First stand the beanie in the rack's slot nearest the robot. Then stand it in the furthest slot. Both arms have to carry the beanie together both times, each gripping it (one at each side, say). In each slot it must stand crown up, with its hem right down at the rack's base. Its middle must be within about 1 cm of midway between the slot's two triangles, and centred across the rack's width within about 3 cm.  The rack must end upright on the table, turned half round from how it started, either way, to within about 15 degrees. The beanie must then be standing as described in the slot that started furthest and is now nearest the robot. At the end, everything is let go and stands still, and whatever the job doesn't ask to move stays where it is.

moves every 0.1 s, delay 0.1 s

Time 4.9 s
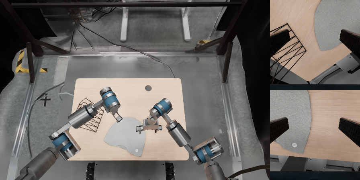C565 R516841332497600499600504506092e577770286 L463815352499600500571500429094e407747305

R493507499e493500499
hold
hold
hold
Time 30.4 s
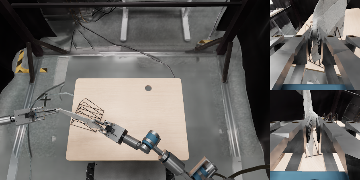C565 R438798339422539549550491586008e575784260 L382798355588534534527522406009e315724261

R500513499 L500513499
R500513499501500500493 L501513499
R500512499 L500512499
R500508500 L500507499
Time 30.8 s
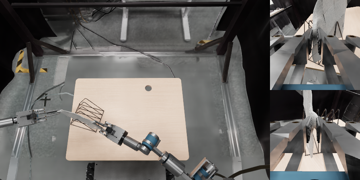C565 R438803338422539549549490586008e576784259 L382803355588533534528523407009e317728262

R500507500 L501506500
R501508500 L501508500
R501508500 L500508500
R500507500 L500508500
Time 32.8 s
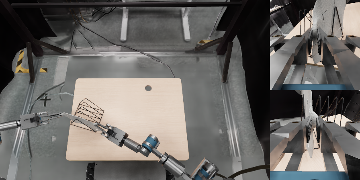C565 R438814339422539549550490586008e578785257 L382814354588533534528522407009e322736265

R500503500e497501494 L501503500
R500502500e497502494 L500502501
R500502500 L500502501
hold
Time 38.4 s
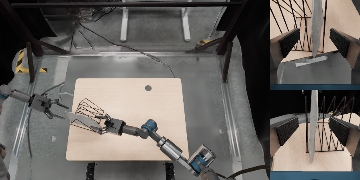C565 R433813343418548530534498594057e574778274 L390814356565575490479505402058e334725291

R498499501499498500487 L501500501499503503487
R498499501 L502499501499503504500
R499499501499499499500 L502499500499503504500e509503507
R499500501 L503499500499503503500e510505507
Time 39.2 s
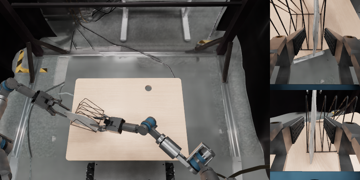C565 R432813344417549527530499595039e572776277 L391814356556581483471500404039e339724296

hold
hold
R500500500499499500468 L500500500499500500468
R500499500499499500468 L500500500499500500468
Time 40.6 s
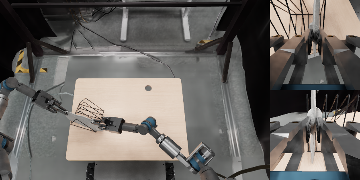C565 R432814343417549526530500596009e572776277 L392814356556581482471499404009e340723297

R501477498 L497478498500499500500
R500467497500498500500 L498467495501497500500
R499459496500497500500 L497458493501495500500
R499453498500497500500 L495454494500492500500
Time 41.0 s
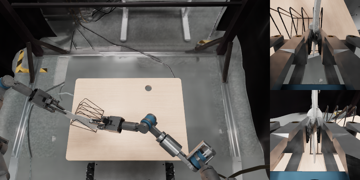C565 R432800340416550523527501596009e572773281 L391801354557581485475500403009e333718292

R499450499501496500500 L496451496500490500500
R499449501501495500500 L497449498501488500500
R499449502500495500500 L498449499501487500500
R499454503500495500500 L497455500500485500500
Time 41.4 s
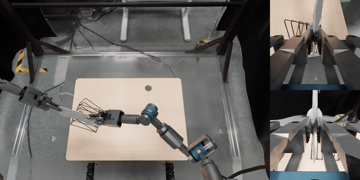C565 R432782342415550519522500598009e571767289 L391782353558581493490499401009e324711283

R499459503500495500500 L497460500500483500500
R501475507500496500500e488488509 L500477505501488500500
R502490512501497500500e489495502 L500492510501493500500
R502495512500498500500 L502495511500494500500
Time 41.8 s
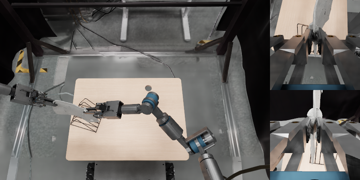C565 R432766345414549513515500599009e567759297 L390767354559581506510500401009e318704275

R503495512500498500500 L503495511500494500500
R503494512500497500500 L503495512500493500500
R502496508 L502497508500495500500
R502500508e492500497 L502500508501498500500
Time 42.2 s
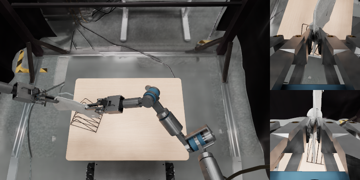C565 R433765349414550510512500599009e566757298 L392766359558581511520499402009e319704275

R503502512e490500497 L503502512500498501500
R504502512 L504502513500497501500
R504502512500499500500 L504502513500497500500e506508508
R504502513 L504502513e506509508
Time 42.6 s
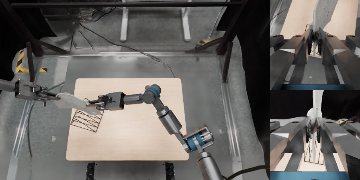C565 R434766354414549509511500599009e563756298 L393766363557581513523500403009e320704278

R503502513499499500500 L504502512500498500500
R503502512e492495501 L504502511500497500500
R502501508e492498499 L503501509
R502501507 L502501509
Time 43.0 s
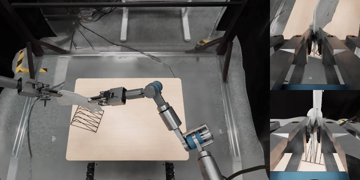C565 R436766360413549508510500600009e562753300 L394767368557581515527499404009e322706281

R503501509 L503501509
R503501508 L503501508
R502500507 L502501508e505508506
R502501507 L502501507e506509506
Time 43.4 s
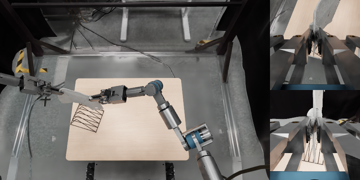C565 R437767363413549508509501600009e561752301 L395767372557581515527499404009e325707285

R502500507 L502501506
R501500506e493498499 L502501506
R501501505e492499498 L502500505
R501501503 L501500504
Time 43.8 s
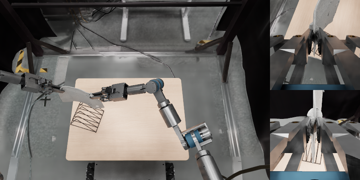C565 R438767366414550508510500600009e560751301 L396768375557581516527499404009e327709287

R501500503 L501501504
R501500504 L501501504
R501500503 L501500504e504507503
R501500503 L501500504e504508502
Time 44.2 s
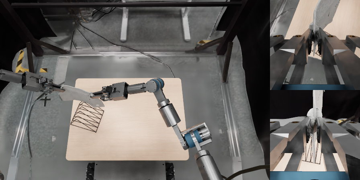C565 R438768367413549508510501600009e559751301 L396768376557581515527499404009e328709288

R501501503 L501501503
R501500502 L500500502
R501500502 L501500502
R500500502e494499498 L501501502
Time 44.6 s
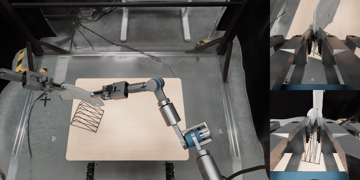C565 R438768368413549508510501600009e558750301 L397768378557581515527499404009e330711290

R500500502e493499498 L500500502
R500500502 L500500502
R501501502 L501501503e503507502
R501500502 L501501503e503508502
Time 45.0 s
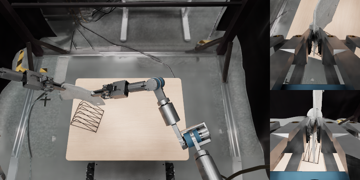C565 R439768369413549508510500600009e557749301 L397768378557581515527499404009e330711291

R501500502 L501501502
R501500502 L500500502
R501500502 L500500502
hold
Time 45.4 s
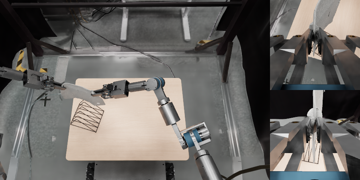C565 R439768370413549508510501600009e557749301 L397769380557581515527499404009e332712292

hold
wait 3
R500501501 L501501502
R500503502500499500500 L501502502
R500503502 L501502502
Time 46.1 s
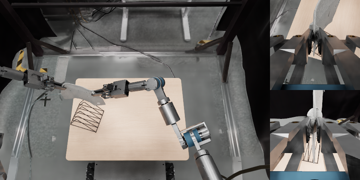C565 R439769370413549508509501600009e557749302 L397769380557581515527499404009e332713292

R500502502 L501502502
R501507501 L500507501
R500512500 L500512500
R500514500 L500513500
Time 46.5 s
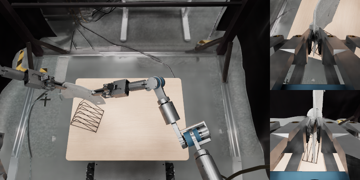C565 R439770371413549508509500600009e557749302 L398771381557581516527500404009e333714292

R500514500 L500514500
R500514501 L500514500e500511497
R500514500 L500514500e500511497
R500514500 L500514500
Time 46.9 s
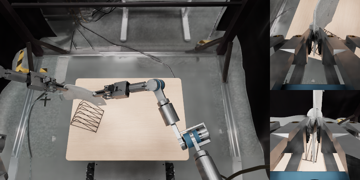C565 R440777372413550508509500600009e557750300 L398777381557581516527500404009e333717292

R500514500 L500514500
R500514500 L500514500
R500512500 L500512500
R500511500 L500512500
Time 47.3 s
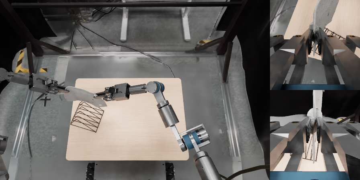C565 R440782372413550508509500600009e557752299 L398783381557581515527500404009e333720291

R499513500 L500513500
R500514500 L500514500
R500514500 L500514500
R500514500 L500514500
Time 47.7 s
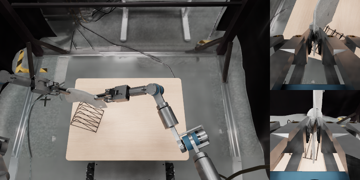C565 R440787372413550508509500600009e556753298 L398788381557581516527500404009e334722291

R500514500 L500514500
R500512501 L500512500
R499512500 L500512500
R500513500 L501513500
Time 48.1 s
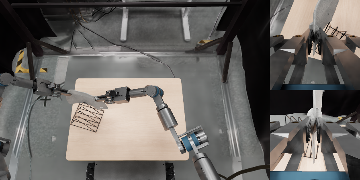C565 R440793372413550508509500600009e556754297 L398794381557581515527500404009e334724291

R500513500 L500514500e498502497
R500514500 L500514500e498502497
R500514500 L500513500
R499512500 L501512500
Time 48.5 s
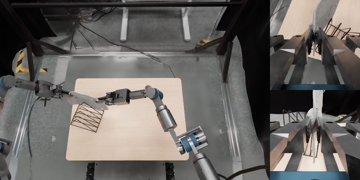C565 R440799372414550508509500600009e555754296 L398800381557581516527500404009e335726291

R500511500 L500511500
R500507500 L500507499
R500506500 L500507500
R500508500 L500508500
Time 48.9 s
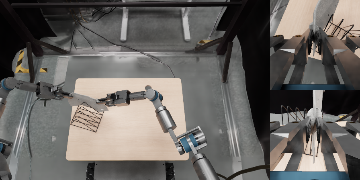C565 R439803372414550508509500600009e554754296 L398804381557581515527500404009e335728290

R500508500 L500508500
R500507500 L500507500
R500507500 L501506500
R500506500 L501506500
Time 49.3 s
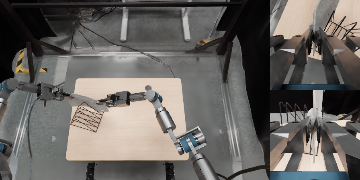C565 R439806372413549508509500600009e553754296 L398807381557581516527500404009e336729290

R500505500 L500505501
R500505500 L500505500
R500505500 L500504500
R500504500 L500504500
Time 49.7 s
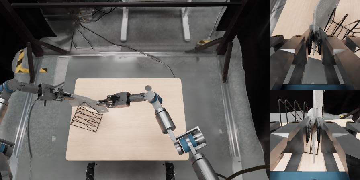C565 R439809371413549507509500600009e553754296 L398809381557581515527500404009e336730290

R500503501 L500503500
R500503501 L500503500
R500503500 L500503500
R500503500 L500503501
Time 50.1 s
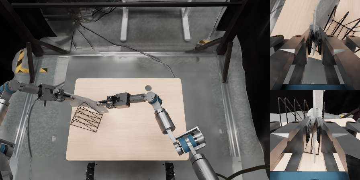C565 R439810371413549507509501600009e552754295 L398810381557581515527500404009e336730290

R500503500 L500502501
R500503500 L500502500
R500503500 L500502500
R500502500 L500502500
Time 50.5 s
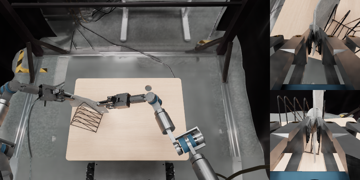C565 R439811371413549507509501600009e552754295 L398811381557581515527500404009e337731290

R500502500 L500502500
R500503501 L500503500
R500503500 L500503501
R500502500 L501502501
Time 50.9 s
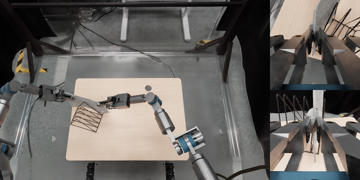C565 R439812371413549507509501600009e552753296 L398813381557581515527500404009e337731290

R500503500 L500501500
L500501500
hold
hold
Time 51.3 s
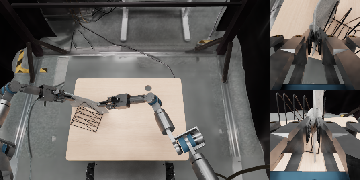C565 R439813371413549507509501600009e551753296 L398813381557581515527500404009e337732290

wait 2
R500500500500500500512 L500500500500499500512
R500500501501500500512 L500500500501499500512
R500500500500500500508 L500501500501500500509
hold
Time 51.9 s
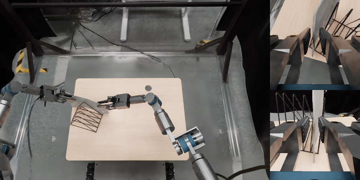C565 R439813371413549508509501600018e551753296 L398813381557581516527500404019e337732290

hold
hold
hold
R500500500500500500513 L500500500500500500513
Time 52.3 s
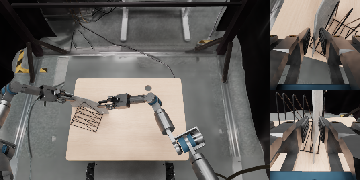C565 R439813371413549508509501600018e551753296 L398814381557581516527500404019e337732290

R500500500500500500513 L500500500500500500513
R500500500500500500509 L500500500500500500508
hold
hold
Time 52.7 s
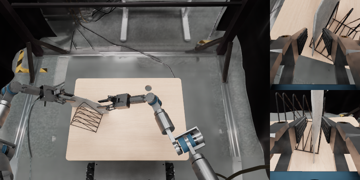C565 R439813371413549508509501600030e551753296 L398814381557581516527500404031e337732290

hold
hold
R500500500500500500531 L500500500500500500531
R500500500500500500531 L500500500500500500531
R500500500500500500520 L500500500500500500520
